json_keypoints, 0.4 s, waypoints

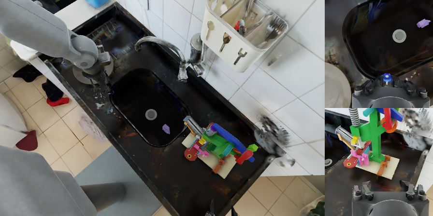R 387 -363 322, 62 35 -71, 50 -87 1, 69. L 381 279 267, 9 -8 -99, -44 -90 3, 19. Camera 293 -157 1080, 23 25 -94, 73 -68 0
{"right": {"points": [313.3, -405.5, 406.8, 365.0, -324.8, 321.9, 409.4, -402.1, 322.4]}, "left": {"points": [370.4, 288.4, 385.7, 372.6, 261.8, 267.1, 389.9, 296.9, 266.0]}}

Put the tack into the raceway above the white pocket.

{"right": {"points": [313.4, -405.3, 406.9, 364.8, -324.3, 321.9, 409.7, -402.3, 322.4]}, "left": {"points": [412.0, 187.3, 432.3, 423.9, 154.9, 316.9, 439.9, 166.9, 316.9]}}
